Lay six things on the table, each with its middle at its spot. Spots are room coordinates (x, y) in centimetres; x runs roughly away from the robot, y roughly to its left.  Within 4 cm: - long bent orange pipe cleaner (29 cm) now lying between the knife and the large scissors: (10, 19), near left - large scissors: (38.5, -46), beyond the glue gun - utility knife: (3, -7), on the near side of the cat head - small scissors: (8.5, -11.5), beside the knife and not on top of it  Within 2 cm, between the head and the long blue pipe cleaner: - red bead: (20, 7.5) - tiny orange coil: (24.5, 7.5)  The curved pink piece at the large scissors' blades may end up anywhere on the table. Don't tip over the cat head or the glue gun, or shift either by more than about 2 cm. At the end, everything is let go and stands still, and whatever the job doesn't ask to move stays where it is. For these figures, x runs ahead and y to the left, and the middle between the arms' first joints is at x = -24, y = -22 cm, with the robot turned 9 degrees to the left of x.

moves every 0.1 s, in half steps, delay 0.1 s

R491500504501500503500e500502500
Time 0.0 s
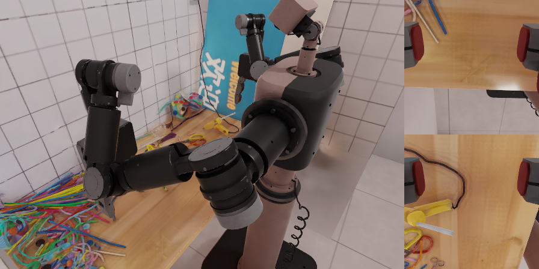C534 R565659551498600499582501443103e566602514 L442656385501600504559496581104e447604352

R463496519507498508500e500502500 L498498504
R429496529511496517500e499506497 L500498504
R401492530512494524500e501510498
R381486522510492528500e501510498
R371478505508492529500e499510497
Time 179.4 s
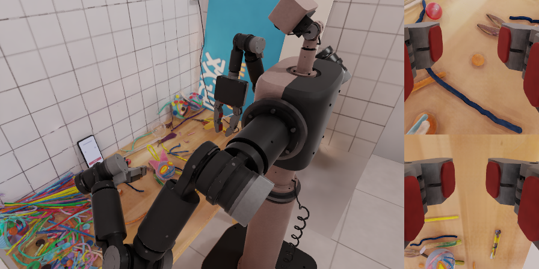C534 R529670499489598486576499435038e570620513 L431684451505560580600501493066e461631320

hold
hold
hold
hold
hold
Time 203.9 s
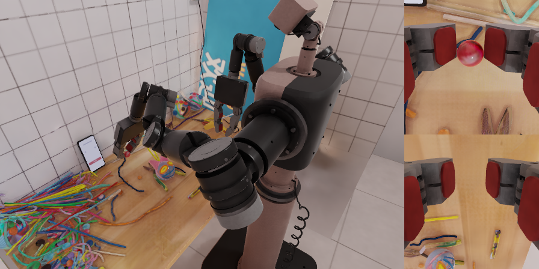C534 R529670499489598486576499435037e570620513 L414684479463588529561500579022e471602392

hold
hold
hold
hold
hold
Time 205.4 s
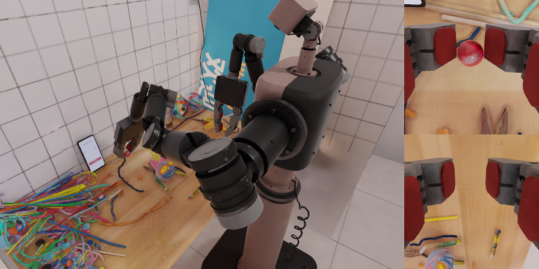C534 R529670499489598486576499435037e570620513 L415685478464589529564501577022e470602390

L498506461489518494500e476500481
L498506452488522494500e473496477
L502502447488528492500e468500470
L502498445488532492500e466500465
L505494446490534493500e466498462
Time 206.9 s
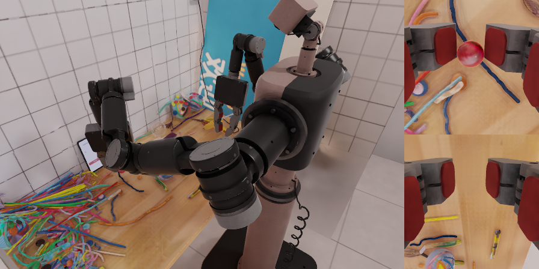C534 R529670499489598486576499435037e570620513 L420679448496596528599500516022e453601371

hold
hold
hold
hold
L503504499501502498500e498506495
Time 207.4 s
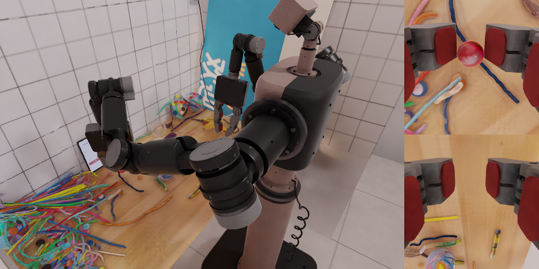C534 R529670499489598486576499435038e570620513 L420679448496596528599500516022e453601371

L513512497501510498500e497512492
L527520496504522497500e496518487
L539528495505532494500e496524482
L544532493505536494500e497526480
L548530493509540496500e497530476
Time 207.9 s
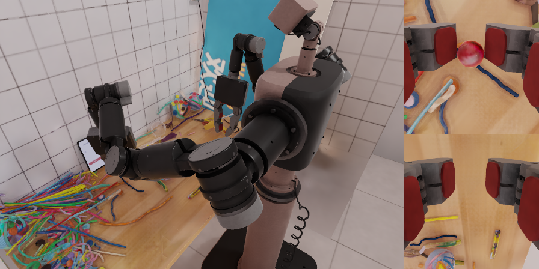C534 R529670499489598486576499435038e570620513 L426684448504595531600497496022e453605368

L551530493512542495500e497534471
L550526490513542496500e499532472
L548522491515540497500e499530472
L542518493514534498500e499526475
L533514492512528499500e502522479
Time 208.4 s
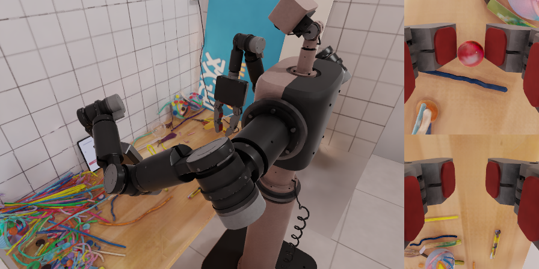C534 R529670499489598486576499435038e570620513 L440691446521590537590497456022e452612362

L526510493510522498500e501516485
L515504497507512499500e501510489
L505502498e501506494
hold
hold
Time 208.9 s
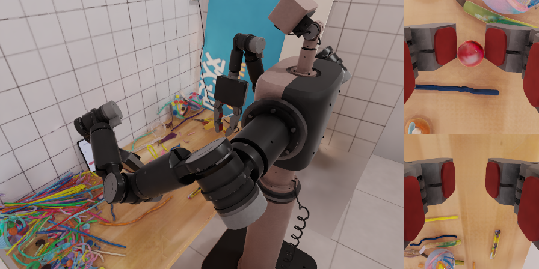C534 R529670499489598486576499435037e570620513 L445692445527588539583499444022e452616358

hold
hold
hold
hold
hold
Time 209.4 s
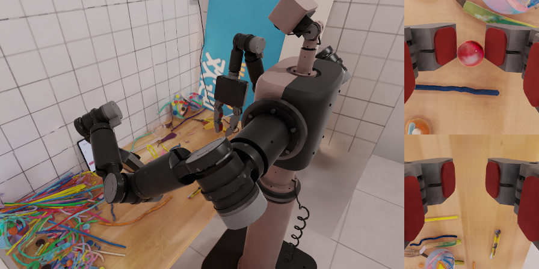C534 R529670499489598486576499435038e570620513 L445692445527588539583499444022e452616358

hold
hold
hold
hold
hold
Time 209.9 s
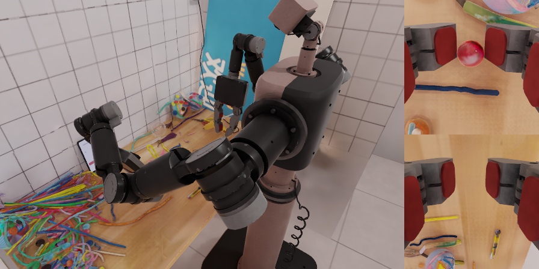C534 R529670499489598486576499435038e570620513 L445692445527588539583499444022e452616358

hold
hold
hold
hold
hold
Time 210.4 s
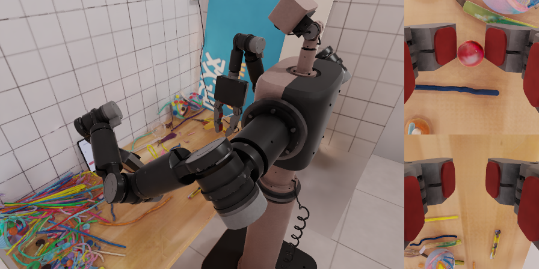C534 R529670499489598486576499435036e570620513 L445692445527588539583499444022e452616358

hold
hold
hold
hold
hold
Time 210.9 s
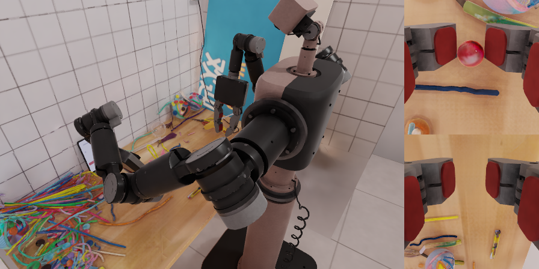C534 R529670499489598486576499435038e570620513 L445692445527588539583499444022e452616358

L500510500
L500520500
L498514499
L500506500
L500502500500500500526
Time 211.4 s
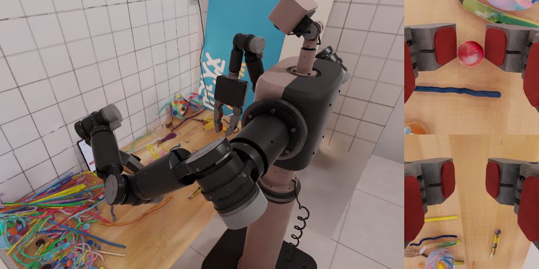C534 R529670499489598486576499435037e570620513 L445695445527588540583499444022e453617358

L500500500500500500526
L500498500500500500506
L500496500
L499488497
L497480496
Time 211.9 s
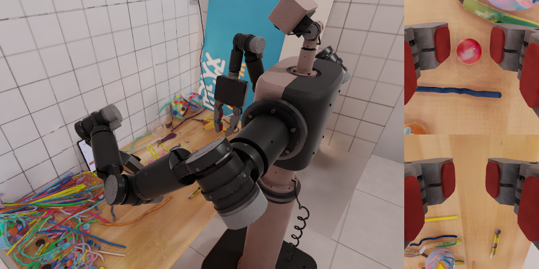C534 R529670499489598486576499435038e570620513 L445695445527588540583499444047e453616358

L494468495
L493458492
L492454489
L492450489
L493458492500500500540
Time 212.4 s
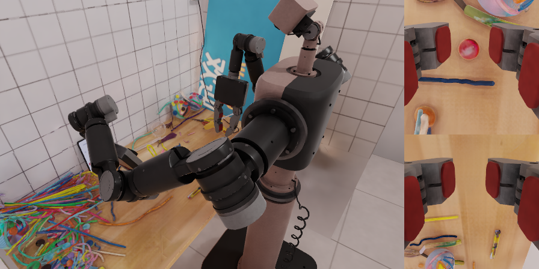C534 R529670499489598486576499435038e570620513 L443685442527588540583499444046e451612357

L494466495500500500540
L496482498500500500534
L497496501502500501521
L500500500500500500507
hold
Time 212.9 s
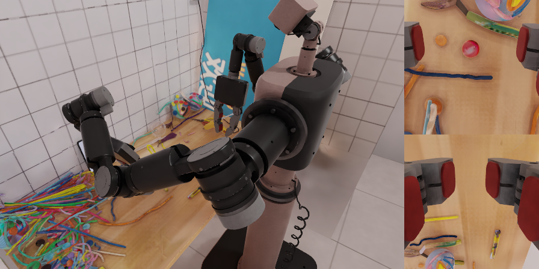C534 R529670499489598486576499435038e570620513 L442679441527588540583500444106e449609357

hold
hold
hold
hold
hold
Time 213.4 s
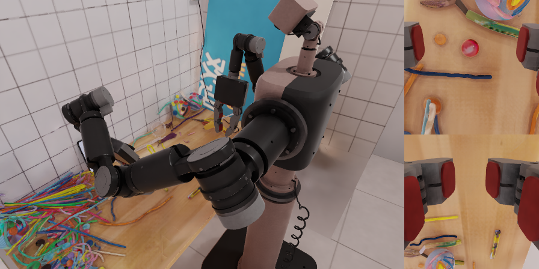C534 R529670499489598486576499435038e570620513 L442679441527588540583499444106e449609357

hold
hold
hold
hold
hold
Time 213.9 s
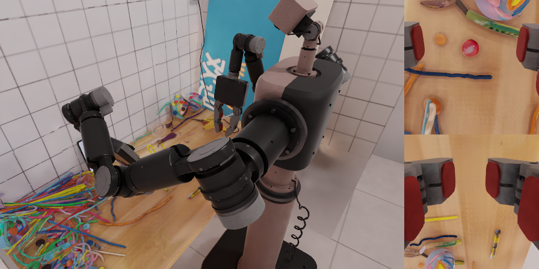C534 R529670499489598486576499435038e570620513 L442679441527588540583499444106e449609357

hold
hold
hold
hold
hold
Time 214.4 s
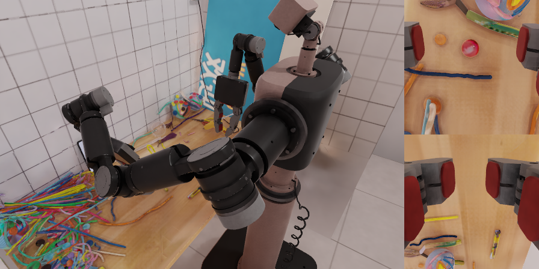C534 R529670499489598486576499435038e570620513 L442679441527588540583499444106e449609357

hold
hold
hold
hold
hold
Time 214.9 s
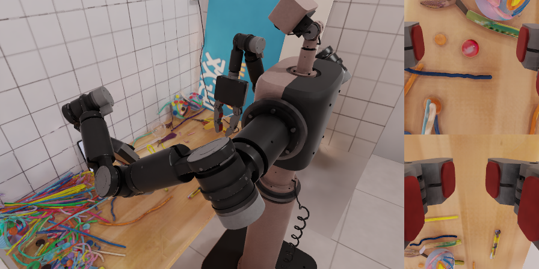C534 R529670499489598486576499435038e570620513 L442679441527588540583499444106e449609357

hold
hold
hold
hold
hold
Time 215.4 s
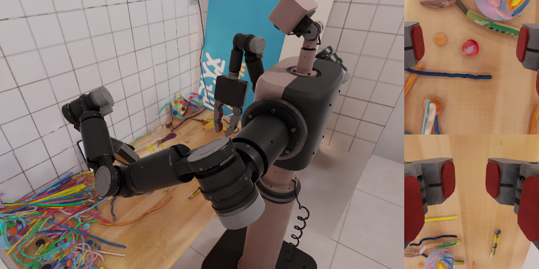C534 R529670499489598486576499435038e570620513 L442679441527588540583499444106e449609357

hold
hold
hold
hold
hold
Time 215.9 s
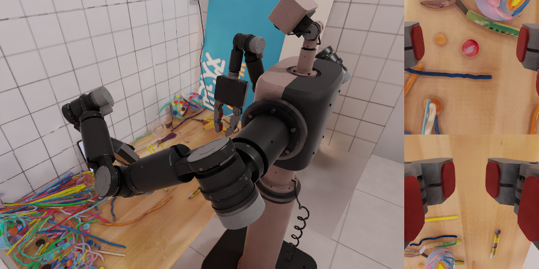C534 R529670499489598486576499435037e570620513 L442679441527588540583499444106e449609357

hold
hold
hold
hold
hold
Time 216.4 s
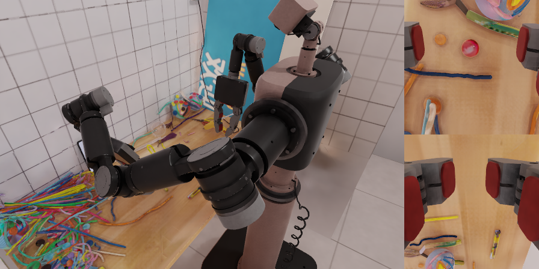C534 R529670499489598486576499435038e570620513 L442679441527588540583499444106e449609357

hold
hold
hold
hold
hold
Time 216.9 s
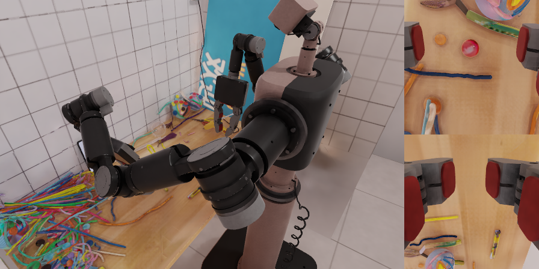C534 R529670499489598486576499435038e570620513 L442679441527588540583499444106e449609357

hold
hold
hold
hold
hold
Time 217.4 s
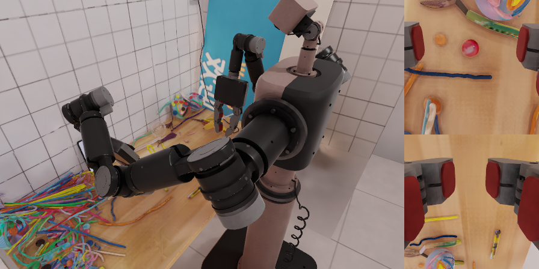C534 R529670499489598486576499435037e570620513 L442679441527588540583499444106e449609357

hold
hold
hold
hold
hold
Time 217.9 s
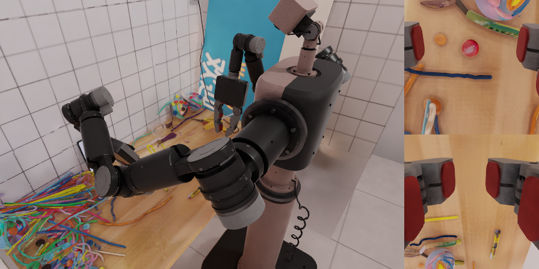C534 R529670499489598486576499435038e570620513 L442679441527588540583499444106e449609357

hold
hold
hold
hold
hold
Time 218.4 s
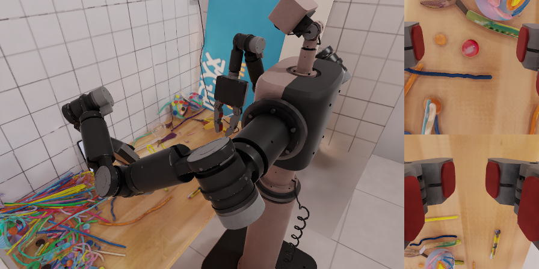C534 R529670499489598486576499435038e570620513 L442679441527588540583499444106e449609357

hold
hold
hold
L513474540505504507500e503492520
L548412626514512521500e515466566
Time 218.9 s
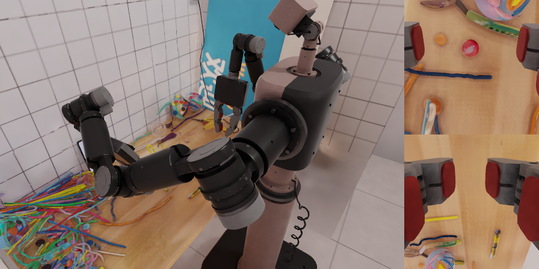C534 R529670499489598486576499435037e570620513 L443678443527588540583500444106e450608359

L583362680521518529500e528442598
L583380644519518524500e527448579
L543444560511510510500e513478531
L509490509
hold
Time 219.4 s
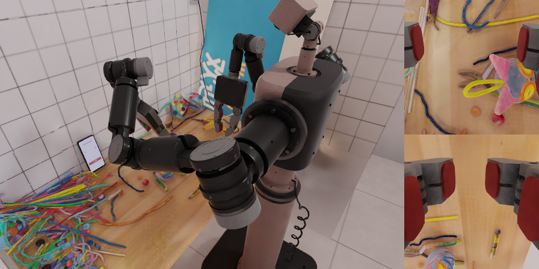C534 R529670499489598486576499435037e570620513 L457655472518585549574521437106e454599374

hold
hold
hold
L507518517e507512508
L533562562504502502500e527538530
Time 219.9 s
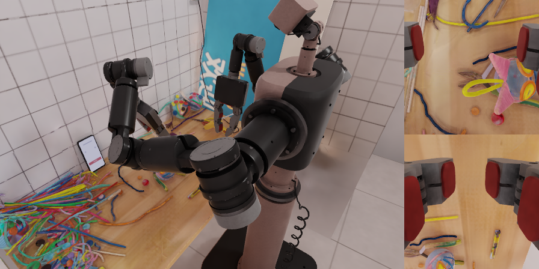C534 R529670499489598486576499435037e570620513 L457656473517585549575521437106e456601375

L570604608509506505500e552566547
L610622631515512506500e573580556
L636608629517516506500e584578550
L633574609519516507500e578558540
L599536569514512503500e552536522
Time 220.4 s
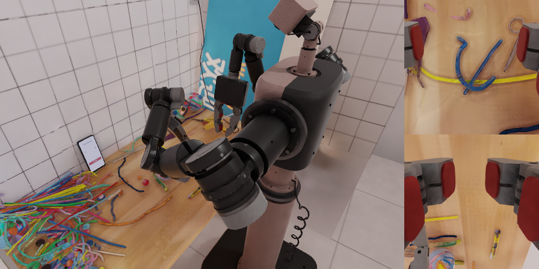C534 R529670499489598486576499435037e570620513 L481680503517579558568534434106e470616385

L543514522504506500500e522514509
L507502504
hold
hold
hold
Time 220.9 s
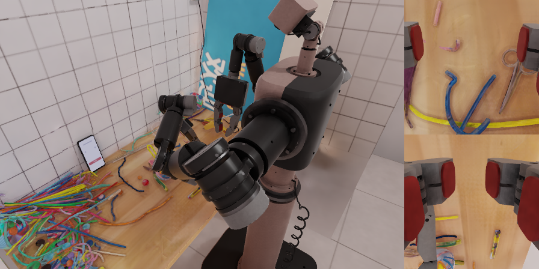C534 R529670499489598486576499435038e570620513 L489684508519577561565537433106e476620388

hold
hold
hold
hold
hold
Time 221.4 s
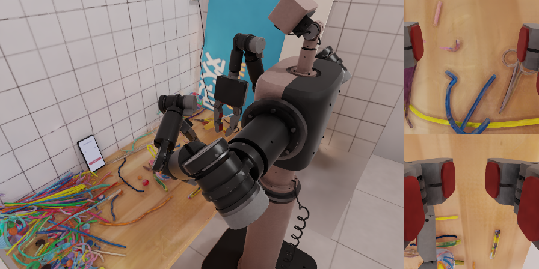C534 R529670499489598486576499435037e570620513 L489684508519577561565537433106e476620388

hold
hold
hold
hold
hold
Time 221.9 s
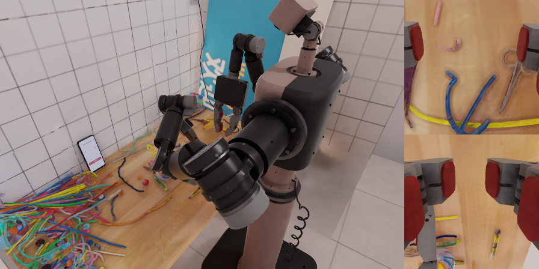C534 R529670499489598486576499435036e570620513 L489684508519577561565537433106e476620388

hold
hold
hold
hold
hold
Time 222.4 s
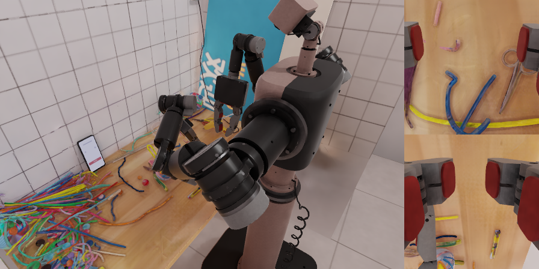C534 R529670499489598486576499435038e570620513 L489684508519577561565537433106e476620388

hold
hold
hold
hold
hold
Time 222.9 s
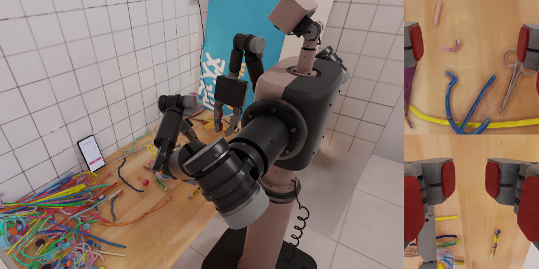C534 R529670499489598486576499435037e570620513 L489684508519577561565537433106e476620388

hold
hold
hold
hold
hold
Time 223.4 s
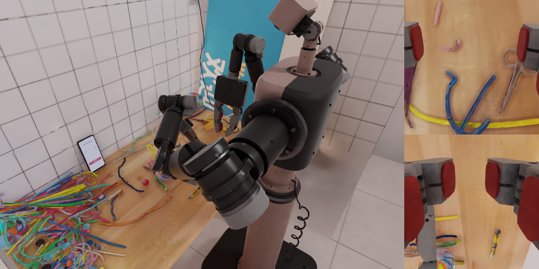C534 R529670499489598486576499435037e570620513 L489684508519577561565537433106e476620388

hold
hold
hold
hold
hold
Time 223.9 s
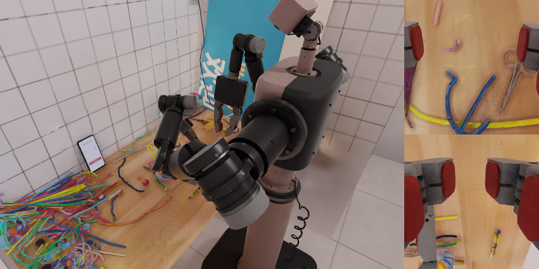C534 R529670499489598486576499435037e570620513 L489684508519577561565537433106e476620388

hold
hold
hold
hold
hold
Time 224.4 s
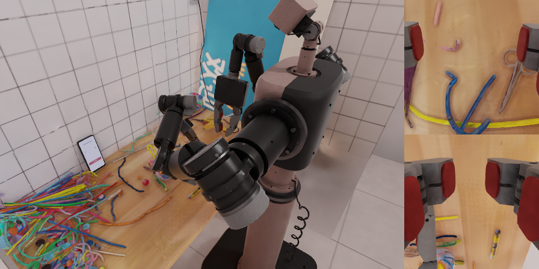C534 R529670499489598486576499435037e570620513 L489684508519577561565537433106e476620388

hold
hold
hold
hold
hold
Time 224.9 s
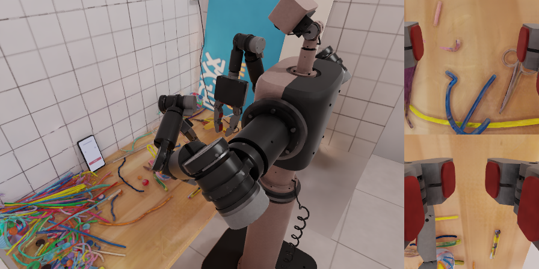C534 R529670499489598486576499435036e570620513 L489684508519577561565537433106e476620388

hold
L498504504
L495508506
L495508506
L495508506
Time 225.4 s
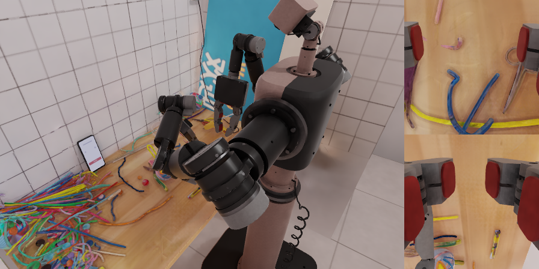C534 R529670499489598486576499435037e570620513 L488685509518577561564537433106e476619389

L495506506
L495504504
L495504504
L495506504
L497504505
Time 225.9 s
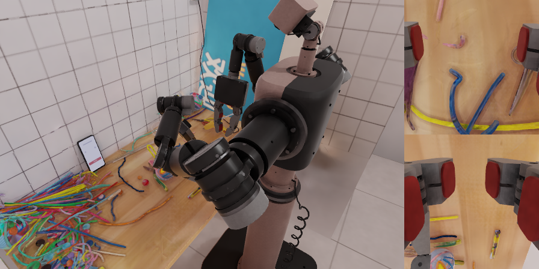C534 R529670499489598486576499435037e570620513 L487687511518577561564537433106e477618390

L498504504
L496504503
L497504501
L500504500
L500504500
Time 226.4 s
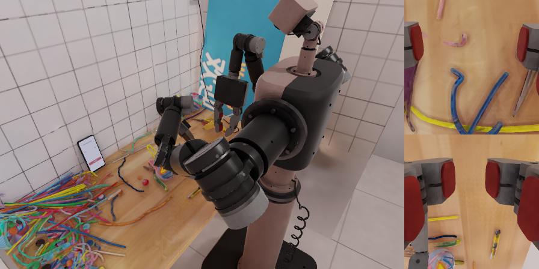C534 R529670499489598486576499435036e570620513 L486688512518577561565537433106e477617390

L500504500
L500504500
L501506498
hold
L500504500
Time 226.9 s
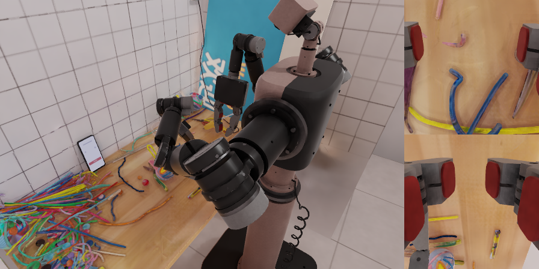C534 R529670499489598486576499435037e570620513 L486689511519577561565537433106e477617390

L500504500
L500504500
L500504500
hold
hold
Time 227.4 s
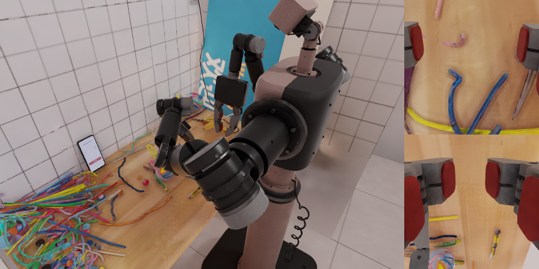C534 R529670499489598486576499435037e570620513 L486689512519577561565537433106e477618390

hold
hold
hold
hold
hold
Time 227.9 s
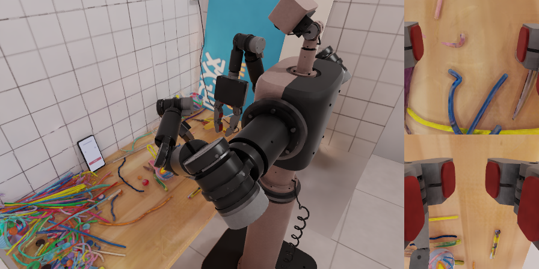C534 R529670499489598486576499435038e570620513 L486689512519577561565537433106e477618390

hold
hold
hold
hold
hold
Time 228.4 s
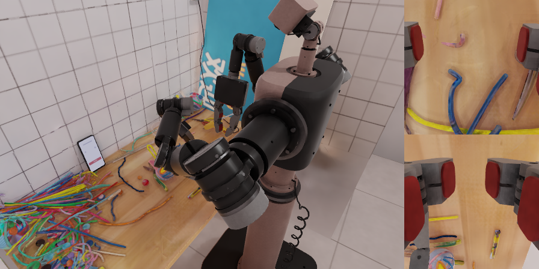C534 R529670499489598486576499435036e570620513 L486689512519577561565537433106e477618390

hold
hold
hold
L500502500
hold
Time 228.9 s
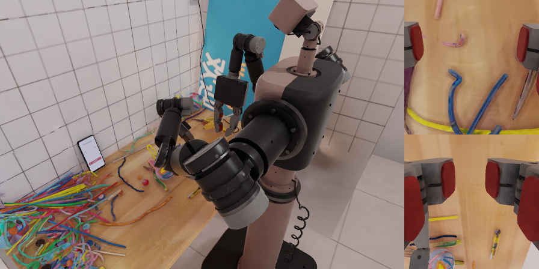C534 R529670499489598486576499435037e570620513 L486689512519577561565537433106e477618390

hold
hold
hold
hold
hold
